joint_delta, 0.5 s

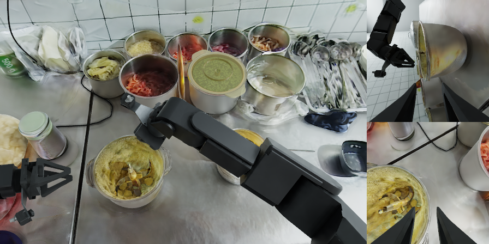R joints -48 5 57 -79 -43 3 70, 494 102 168, 29 46 -84, 85 -53 1, 33. L joints 24 -56 -46 70 -39 21 69, 403 299 141, 16 -96 -22, -3 22 -97, 40. Camera 106 28 790, 56 -4 -83, -7 -100 0

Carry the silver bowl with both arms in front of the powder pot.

R513498509533509500474501 L508533487512478490475499
